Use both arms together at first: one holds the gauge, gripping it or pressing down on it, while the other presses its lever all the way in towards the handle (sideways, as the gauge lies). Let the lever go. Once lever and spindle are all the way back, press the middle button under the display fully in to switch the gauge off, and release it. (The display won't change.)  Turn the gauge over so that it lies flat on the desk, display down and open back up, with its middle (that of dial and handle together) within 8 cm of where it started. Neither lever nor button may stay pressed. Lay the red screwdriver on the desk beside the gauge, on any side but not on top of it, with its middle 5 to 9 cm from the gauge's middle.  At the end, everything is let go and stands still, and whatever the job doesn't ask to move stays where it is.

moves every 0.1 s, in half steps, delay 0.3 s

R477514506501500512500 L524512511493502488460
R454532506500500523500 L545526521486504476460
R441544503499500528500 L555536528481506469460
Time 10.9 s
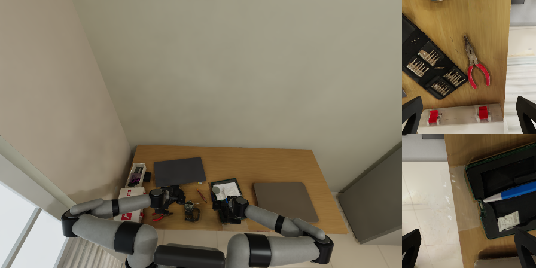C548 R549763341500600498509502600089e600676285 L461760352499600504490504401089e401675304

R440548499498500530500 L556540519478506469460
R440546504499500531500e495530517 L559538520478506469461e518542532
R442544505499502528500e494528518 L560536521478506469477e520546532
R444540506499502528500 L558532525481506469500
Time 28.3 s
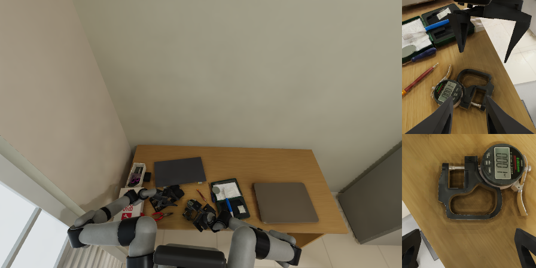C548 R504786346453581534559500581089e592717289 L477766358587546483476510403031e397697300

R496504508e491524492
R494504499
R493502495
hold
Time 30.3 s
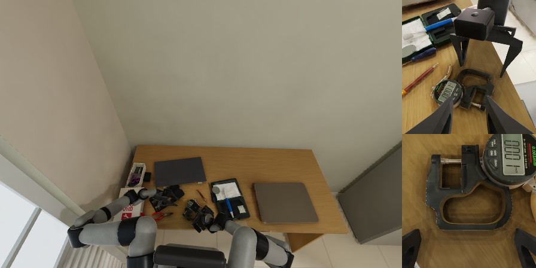C548 R503796348454582534559499580089e588726286 L477766358587546483476510403031e397697300

hold
hold
hold
R492502509
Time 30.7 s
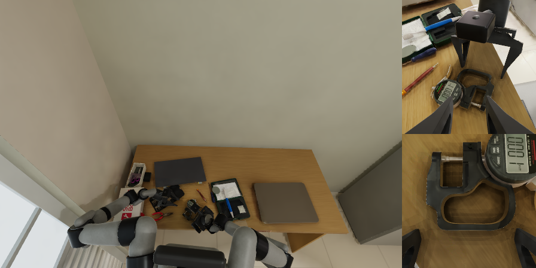C548 R503796347454582534559500580089e587728285 L477766358587546483476510403031e397697300

R484504515
R486504514
R490504513
R493504513e483522495
R491502515e482524494
R491502505
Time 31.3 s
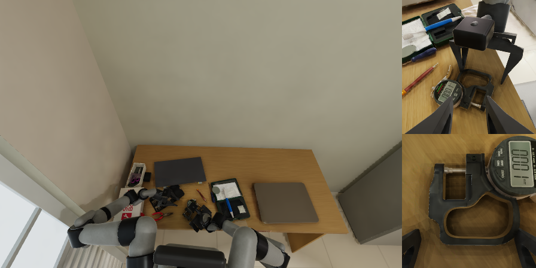C548 R499797349454582534559500581089e584730286 L477766358587546483476510403031e397697300

R488504497
R494506502
R494506505
R497506502
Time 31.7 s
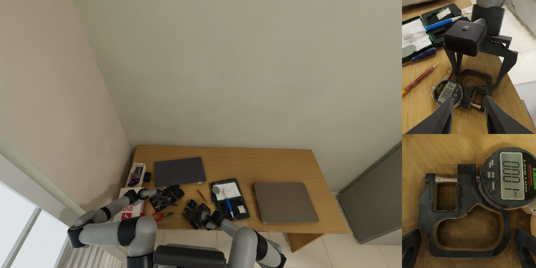C548 R498796352454582535560499580089e582733286 L477766358587546483476510403031e397697300

R498504504e489514493
R498504504e489514493
R496502501500502500460
R497502500500502500460
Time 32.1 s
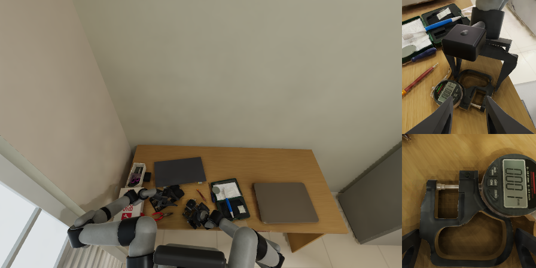C548 R497797353454582535559499581089e581734286 L477766358587546483476510403031e397697300

R502502499500502500460
R502502499500500500460
R502502499500500500460
hold
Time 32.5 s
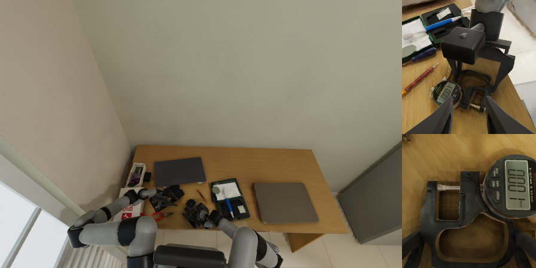C548 R496797353454582535559500580082e580736286 L477766358587546483476510403031e397697300

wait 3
R500492500
R500484500
R498474501
R498470504
R498478507
R498486507
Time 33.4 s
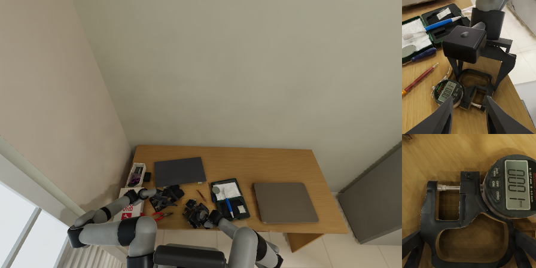C548 R497796352455583533559500581082e580735286 L477766358587546483476510403031e397697300

R501490507
R501490507
R499490506
R498490507
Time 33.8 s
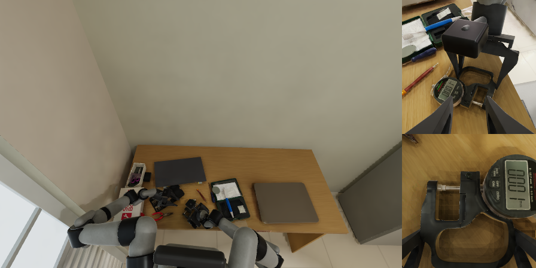C548 R497795352454582533559500581082e580735286 L477766358587546483476510403031e397697300

R499492506
R502494506
R500496503
hold
hold
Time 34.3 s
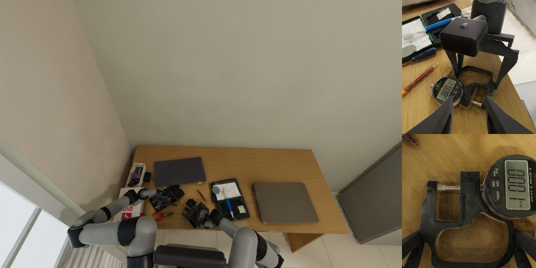C548 R497794352454582534559500580082e581735286 L477766358587546483476510403031e397697300

hold
R501480502496502511490 L508494497503498495500
R504460505493506523490 L513490494509494488500
R510452510492506532490 L518488491509492485500
R513460500487506536490 L517490486508494484500
R516464498484504535490 L517490486509494485500
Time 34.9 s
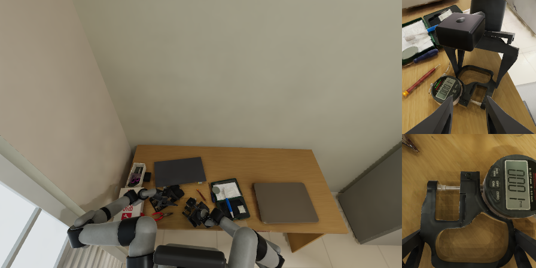C548 R497788355449579535561505579082e583734285 L478764358589543487479514403031e397697300

R518460504486504537490e535470483 L519492485507494487500
R518458506487506536490e534466488 L519490485507494487500
R523458510489506534490 L519490485509494485500
R527456515489506534490 L519492485509494485500
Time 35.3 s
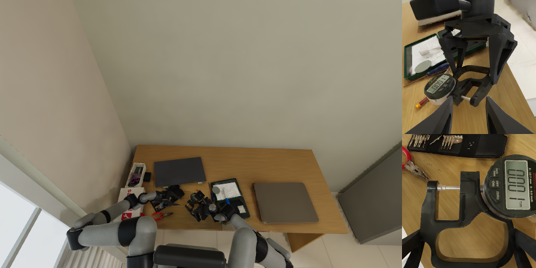C548 R500779357432566531561527575082e589730281 L482761357594534494486522404031e396699298

R523456510488506537490 L519492485508494484500
R518466504486506537490 L521492488506496485500
R518470506486506537490e515480490 L524494491506496488500
R512476506486506537490e511486491 L528494496506496488500
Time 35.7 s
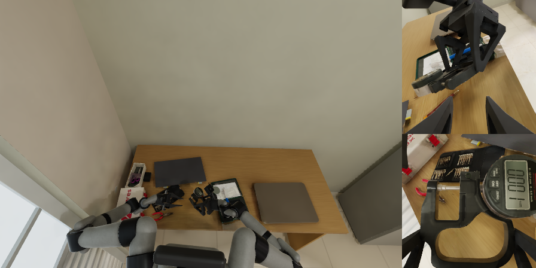C548 R505767361419549531555546570082e594724279 L484759355597525501493530405031e396701297

R510484503487506536490 L528494496506496488500
R501486502490506536490 L528496496506496488500
R496494495488506537490 L526496500507496489500
R493498495487508538490 L527496502507498489500
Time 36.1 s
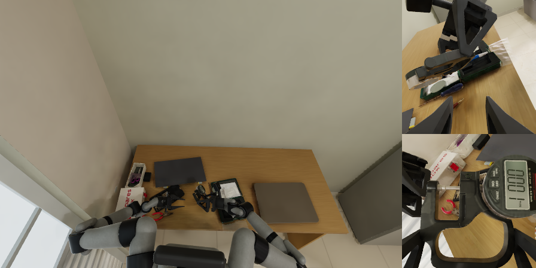C548 R508761362410531532544564563082e596722276 L488759354598518505498533406031e397704296

R494494499488508540490 L525496503505496491500
R494492499488506540490 L525496503505496491500
R494490499488508540490 L525498503505496491500
R497494500493506523490 L517498502504498492500
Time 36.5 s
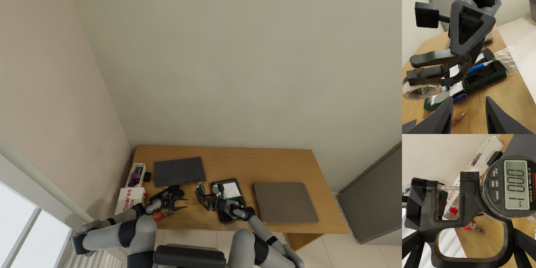C548 R507759362407510534529578556082e594726273 L493758354599511507503537407031e398709296

R496496498495504522490e493510495 L512500503503498495500
R497494500494504525490 L511502504503496495500
R497492500494504525490 L515498503505496493500
R497494500497502515490 L510502500
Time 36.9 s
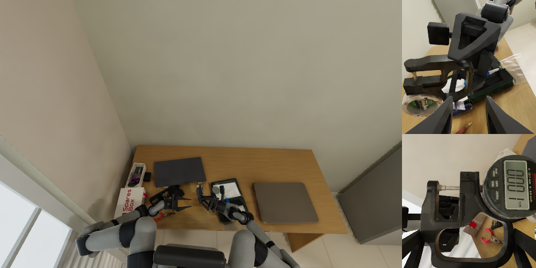C548 R507758362408495538516585550082e592730271 L496758354599507509506540408031e400713296

R499496498495502517490 L510502503502498496500
R499498498493504521490 L509500505
R496498495493504523490 L512498503503498495500
R498498497495504522490 L512500503503498495500
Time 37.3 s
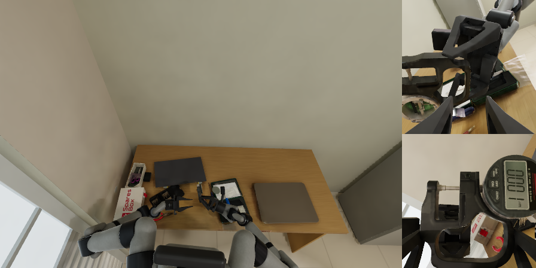C548 R506757363409486540507588547082e591732270 L498758355599504511508541409031e401715296

R499498498498502514490 L508502501
R499500498499502506490 L504502502
R498500497 L501500502
R498500497
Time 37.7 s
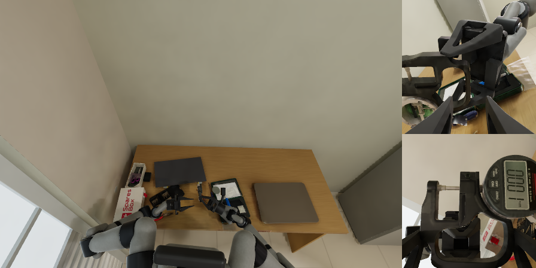C548 R506756363412478543498590544082e589734269 L500757355599501511510542410031e402717296

R498500497
hold
hold
hold
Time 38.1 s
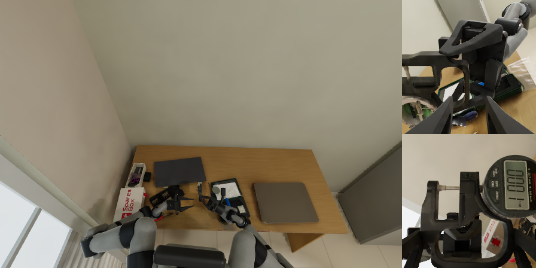C548 R506756363413477543498590544082e589734269 L500758355599501511510542410031e402717296

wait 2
L517502505500498497500
L529502508
L525502506
L521502504499500498500
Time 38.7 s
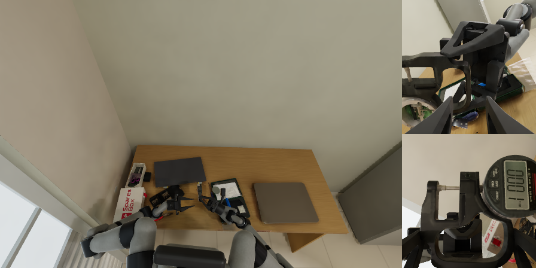C548 R506756362413477543498590544082e589734269 L500757356599500512511543410031e403718296

L521506504
L522502503
L514502502
L513502500
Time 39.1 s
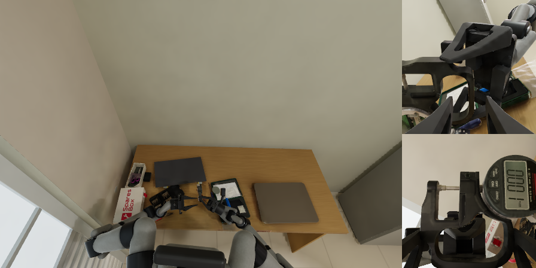C548 R506756362413476543497590544082e589734269 L505757357599498513512543410031e405722296

L513504500
L516502500
L514502499
L514502499
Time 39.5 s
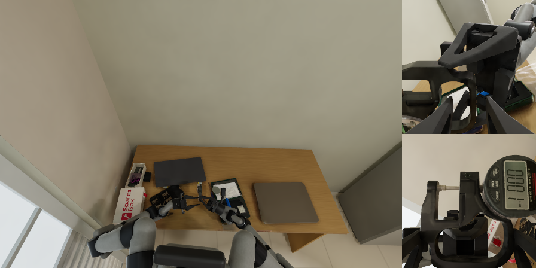C548 R506756362413476543497590544082e589734269 L508757357599498513513543410031e406723297

L510502500
L507500499497502500469
L503502498497502500469
L503502498498500501483
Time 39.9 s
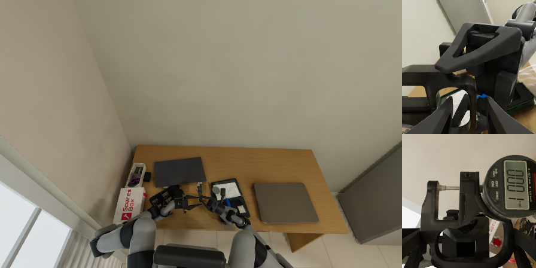C548 R506756362413476543497590544082e589734269 L510757358599498513513543410031e407724297

L501500502500500500495
L501500502500500500495
L502500499500500500495
hold
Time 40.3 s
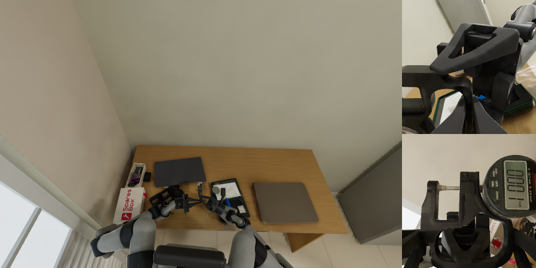C548 R506756363413476544498590544082e588734269 L510758357599498512512542410006e407725297

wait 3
R500500497500498500514
R500500497500498500509
R499500498500498500508
hold
hold
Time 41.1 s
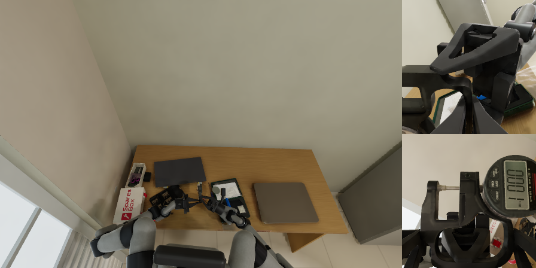C548 R506756362413476543497590544087e588734269 L510758357599498512512542410006e407725297

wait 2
R521508491
R541514481
R553516476
R551518475
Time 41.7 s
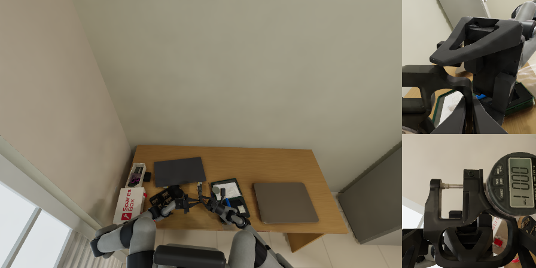C548 R506756362413475542496590544089e590733268 L510758357599498512512542410006e407725297

R547512501499500486500 L495504494497498515494
R547508527499496470500 L489510486494496528495
R547500544500494462500 L483504478496498534495
R551498552502496460500 L482506481494496535495
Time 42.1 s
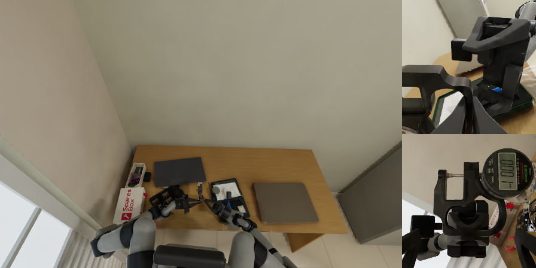C548 R516759358412478542498590543089e594728267 L510759358599502514512541409006e406722297

R542504543501496459460 L484504480494496535495
R534508540501494459460 L484504480495496532495
R520510535501494459460 L482504481495496532494
R509512534502496460472 L482506481494496535495
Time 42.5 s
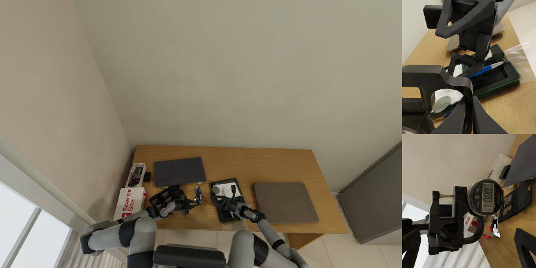C548 R523759365407501538519588543075e598721273 L508761354595526516505538408006e400711297

R494516528500494462488 L484504480496498534495
R491516527500494462500 L485502481495498532495
R492512532503494462500 L485504478493496533495e501450512
R491512530503494462500 L485506478493496533495e505452516
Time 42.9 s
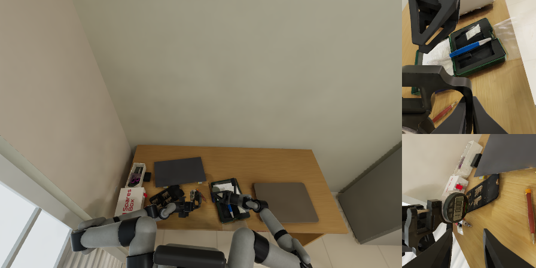C548 R525763370410527533541580544025e598717280 L504763350586549518500535406006e398701298

R491514530503496462500 L490504490496498534495
R491512530503496462500 L494504502498496532495
R492512532503494462500 L507514492495498529494
R492512532503494462500 L509522485492500529495e529504543
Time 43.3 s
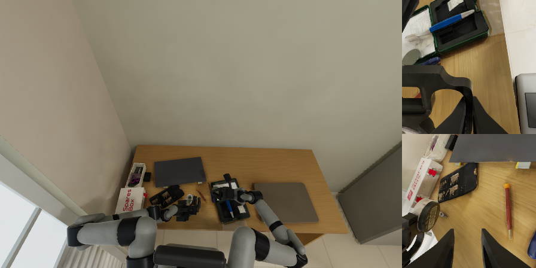C548 R523766375419550529558567546025e595717288 L500766347569570518496529404006e398694300

R489512531503494462500 L508524494494500531494e538502552
R487512528502494463500 L507522505495498532495
R486518524502494463500 L501524512496496534495
R483520521503494462500 L506528498492498532495
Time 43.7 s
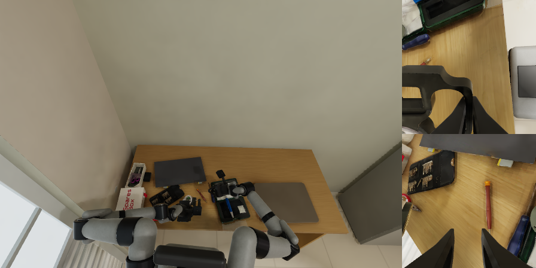C548 R521770379434570526572550549025e590717297 L500771344552584514492522403006e403695307

R480526513503494462500 L507532492491498530495
R476528511502494463500 L505530496494498531495e561518551
R477530510502496463500 L505528496492496532495e566514552
R479528512502494463500 L506526498494496531495
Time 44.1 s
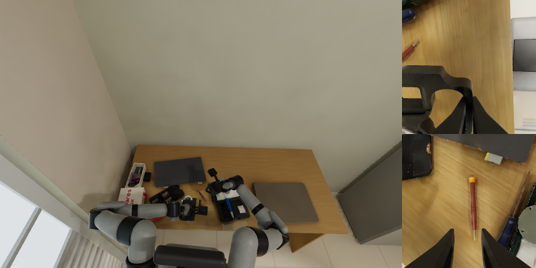C548 R517776381453585523580530552025e582718306 L499777346530594514491518402006e412699317

R485514510503496478500 L508512504498500517495
R490510510502498480500 L506514501497500515495
R497516510503498478500 L498520497495498519495
R482524499501496482500e439554497 L501520494495498519495
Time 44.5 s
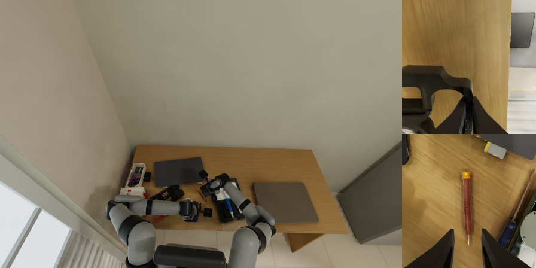C548 R512782382472594520582513556025e572721312 L500782346511599511491512401006e424703325

R480520490499496488500 L503510495496498511495
R490512500 L500510497
R498510504 L495514497e508492507
R505512506 L495516494e508490507
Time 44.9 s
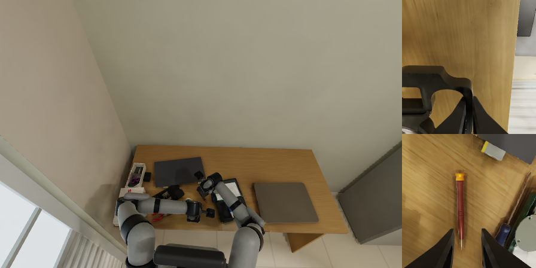C548 R512785382485597520582501558025e564728313 L500785346500600509491509401006e430704328

R501512504 L498510501
R501510504e491514495 L501508504
R502508506e488516494 L500508503
R496508501 L498508501
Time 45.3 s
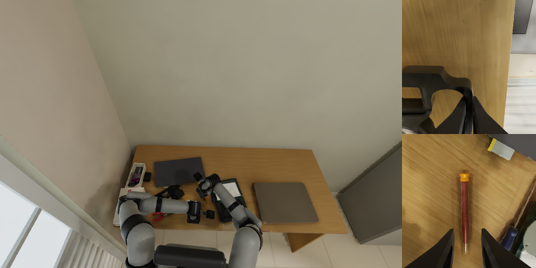C548 R512788382486597520582500557025e562729312 L500788345499600507492507401006e431703329

R496508498 L500506500
L500504500
hold
hold
